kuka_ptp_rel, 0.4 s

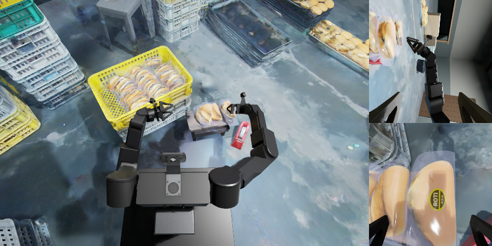R joints -47 44 45 -47 -80 24 51, 581 -389 299, 50 45 -74, 24 -89 -38, 98. L joints 29 -12 -13 105 107 47 -55, 470 29 481, 31 -94 -13, 10 -10 99, 68. Camera -126 -44 1445, 46 0 -89, -1 -100 0

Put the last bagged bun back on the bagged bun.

R: PTP_REL {A1 -0.39, A2 -3.87, A3 0.62, A4 7.35, A5 1.90, A6 3.96, A7 -3.96}
R: GRIP(94.9)
L: GRIP(68.3)
